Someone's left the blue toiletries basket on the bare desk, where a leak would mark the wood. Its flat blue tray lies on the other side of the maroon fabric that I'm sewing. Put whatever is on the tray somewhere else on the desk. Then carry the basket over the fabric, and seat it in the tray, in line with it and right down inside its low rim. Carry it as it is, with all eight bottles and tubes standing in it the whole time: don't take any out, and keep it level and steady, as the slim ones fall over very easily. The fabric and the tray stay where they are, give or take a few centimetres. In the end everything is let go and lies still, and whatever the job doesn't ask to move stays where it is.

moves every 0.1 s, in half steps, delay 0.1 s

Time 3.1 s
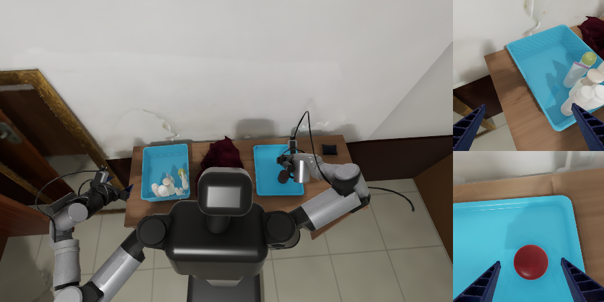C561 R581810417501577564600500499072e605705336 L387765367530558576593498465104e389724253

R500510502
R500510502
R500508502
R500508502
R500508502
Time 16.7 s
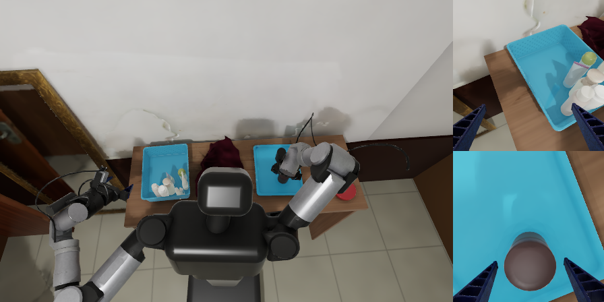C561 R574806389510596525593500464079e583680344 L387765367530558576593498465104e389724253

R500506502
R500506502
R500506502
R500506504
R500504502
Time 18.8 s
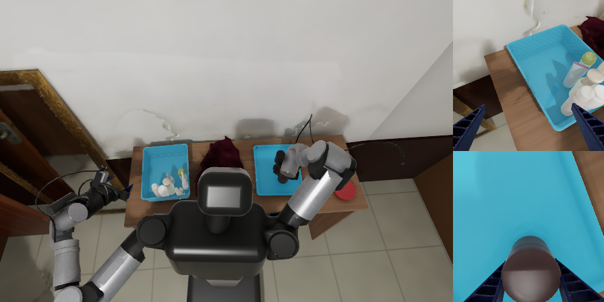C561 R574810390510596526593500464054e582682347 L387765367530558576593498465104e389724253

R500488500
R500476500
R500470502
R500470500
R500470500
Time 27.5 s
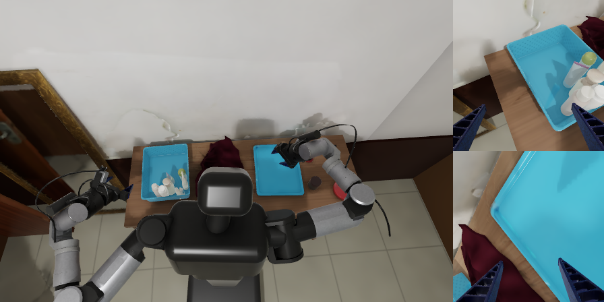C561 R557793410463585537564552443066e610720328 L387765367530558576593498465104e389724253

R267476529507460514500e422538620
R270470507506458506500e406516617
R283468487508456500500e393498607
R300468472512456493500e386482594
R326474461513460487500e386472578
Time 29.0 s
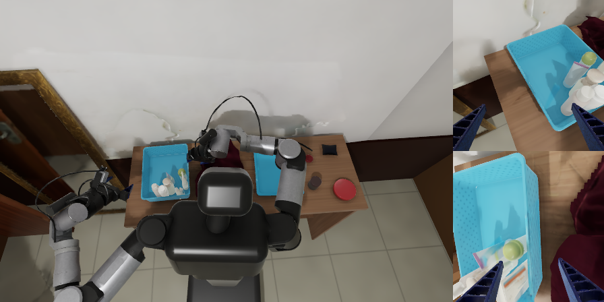C561 R461783398452586519588547509066e557717370 L387765367530558576593498465104e389724254

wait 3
L500504500498500498500e496498504
L502516500490504493500e483492517
L506530498479508485500e466484536
L506540498471508479500e455478552
L506548496465510476500e447472569
L506550494459512474500e444468585
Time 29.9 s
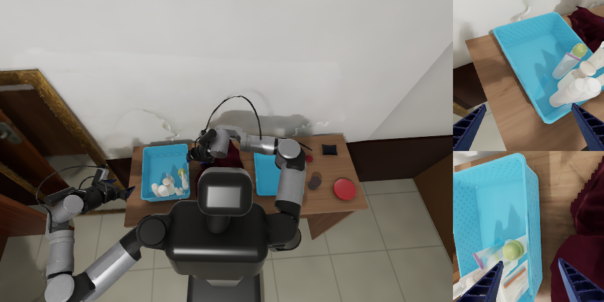C561 R461783398452586519588547509066e557716370 L389772366542565563590481461104e382720262

L504546492451510474500e447464601
L502538492449510478500e455462610
L496528492449508482500e466462616
L492516494449506486500e478462617
L490506500454506492500e490466617
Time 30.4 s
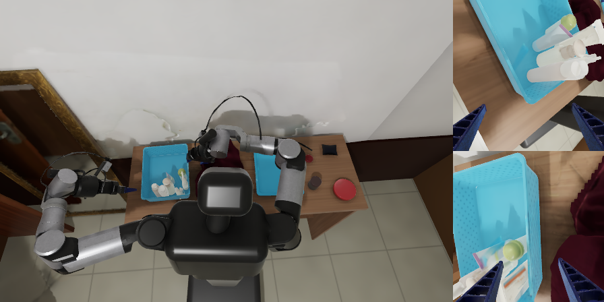C561 R461783398452586519588547509066e557716370 L390781364561575526579447470104e371711289

L490496506460504498500e499470608
L490490508466504500500e507474594
L490488508472502501500e512480580
L492490508480500503500e511486558
L496494506488500503500e508494534
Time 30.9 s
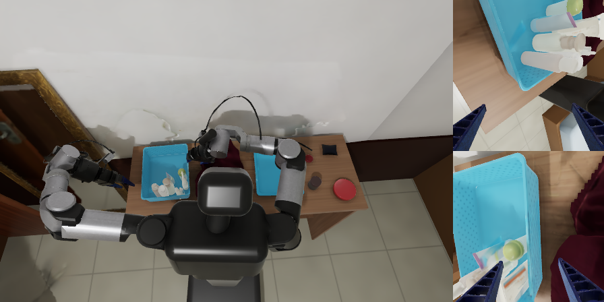C561 R461783398452586519588547509066e557716370 L389780365563578500577438485104e371704313

L498498502e503498516
hold
hold
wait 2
Le500500504
L502500502e500500504
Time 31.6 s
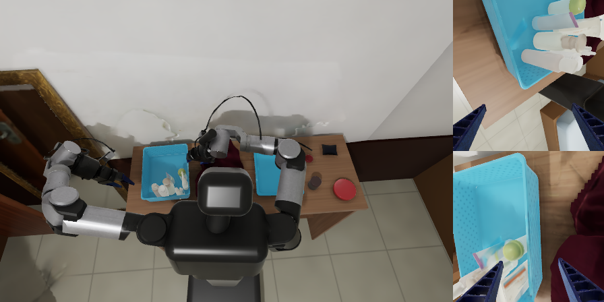C561 R461783398452586519588547509066e557716370 L389779366562578497577438487104e372703316

L504502502e500500506
L506504502500502500500e502500506
L510508504500504500500e502498508
L512508503498504502500e502498510
L512508501e502496508
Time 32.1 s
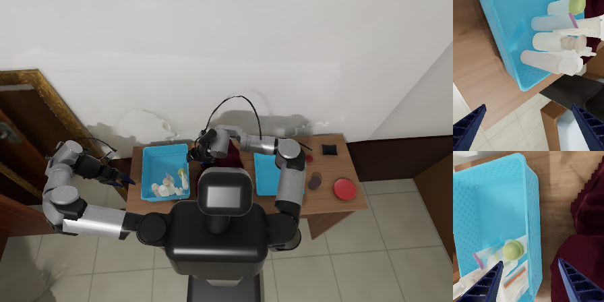C561 R461783398452586519588547509066e557716370 L390780366562578496577438487104e372703317

L512508503500504502500e502496508
L510508504500506504500e504492510
L510508504500506504500e506490510
L510506504500504504500e506488510
L508506502500502506500e506484508
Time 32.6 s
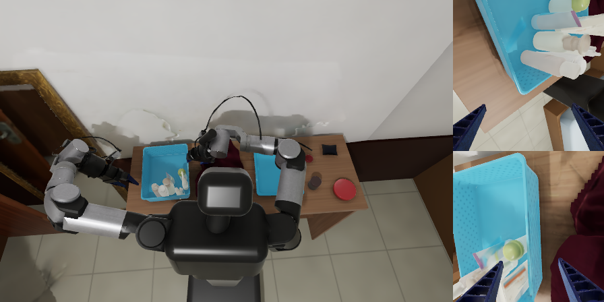C561 R461783398452586519588547509066e557716370 L393782367560580493579440485104e372702318

L506504504500502506500e508482508
L506502504500504506500e510478509
L500500500500502508500e508482504
L498500498500500508500e504484496
L496500500502500508500e504486494
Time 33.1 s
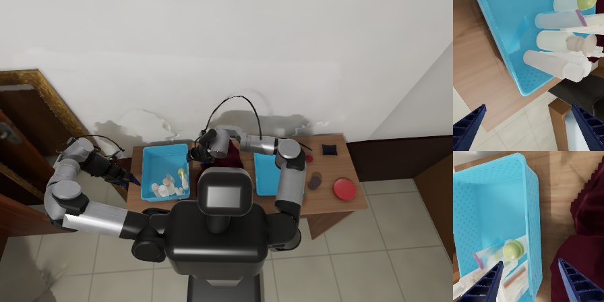C561 R461783398452586519588547509066e557716370 L393783367555583492582445484104e374698319

L496498498502500508500e504486492
L494498496502498506500e504484490
L492498498504496506500e503486488
L492498496504496506500e503488484
L492498494504496504500e501490482
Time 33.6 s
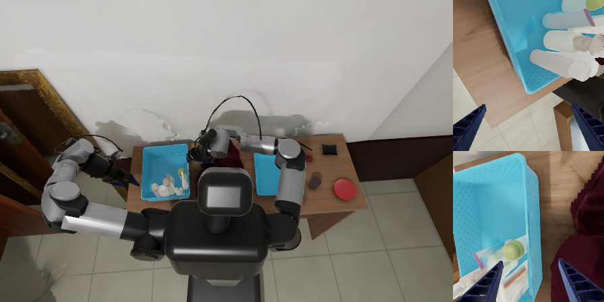C561 R461783398452586519588547509066e557716370 L392782367550587495585450485104e375695317

L492498494504494504500e501492482
L494498494504494504500e501492482
L494500494504494502500e499496482
L494502494502494502500e499498484
L496502496502494500500e499500484
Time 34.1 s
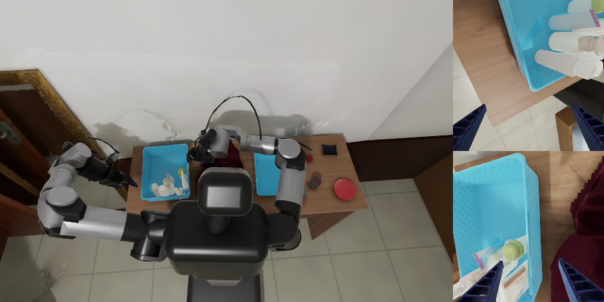C561 R461783398452586519588547509066e557716370 L389782365547588500587453488104e375693312

L498502496504496500500e499500484
L498502496504496500500e499500484
L500502496e499500486
L500502498502498500500e498502490
Le500502492
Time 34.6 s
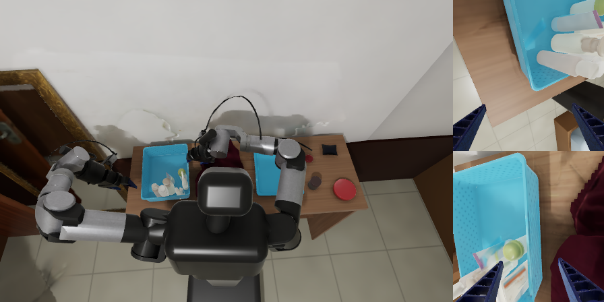C561 R461783398452586519588547509066e557716370 L389783364548588504588453490104e375693308

L500500500e500500494
Le500500498
hold
hold
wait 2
R494510502500500500467 L506510502500498500460
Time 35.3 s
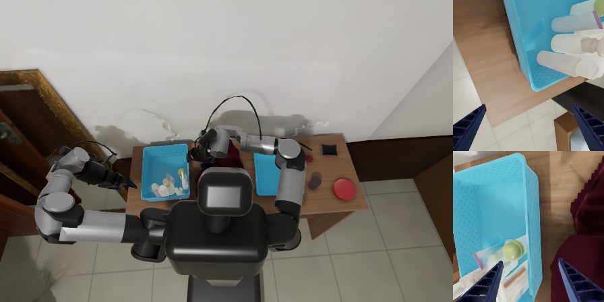C561 R461783398452586519588547509066e557717370 L389783364548588505588453490104e374693308

R490520504500500500467 L512522501500498500460
R488526505500500500480 L516526499500500498460
R488526505 L516526499500500498467
R488526505 L516526501500500500479
R490528506 L518528499500500500492
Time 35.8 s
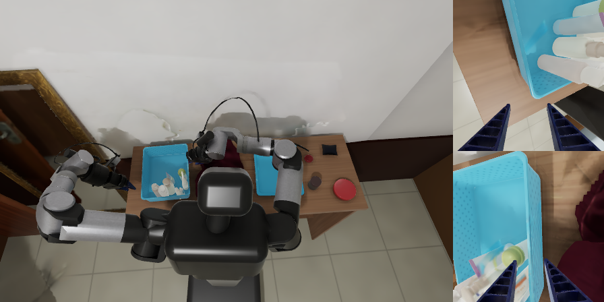C561 R458788399452585520588547510034e554719371 L391788365547588506588453491042e374694308

R490528506 L518528499
R490524504 L516524499
R488524505 L516524499
R488524505 L514524499
R492522504 L512524499
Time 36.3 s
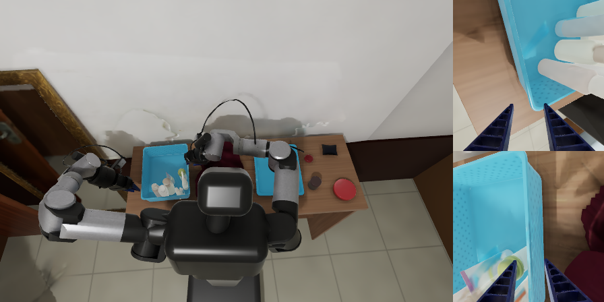C561 R454794400452585520588547510034e550723371 L395794365547588506588453491038e373696310

R492520504 L512520499
R492518504 L512518497
R494516502 L510516498
R496514504 L508516498
R494514502 L508514500
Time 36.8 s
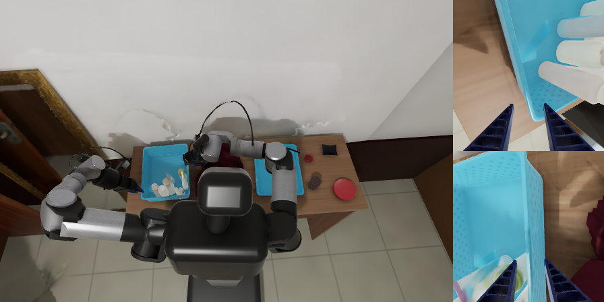C561 R452798401452585520588547510034e547725371 L398798365547588506588453491038e373698311

R494514502 L508514500
R496512502 L508512500
R498512502 L506510498
R498510502 L506510498
R498510500 L504510498
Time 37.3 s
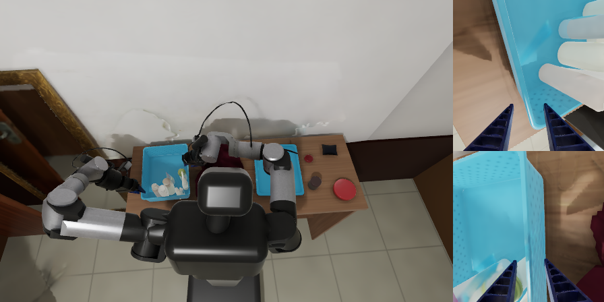C561 R451800402452585520588547510034e545727371 L399801366547588506588453491038e372699312

R498508500 L504508498
R498508500 L504508498
R498508502 L506508500
R498508502 L506508498
R498506500 L504506498
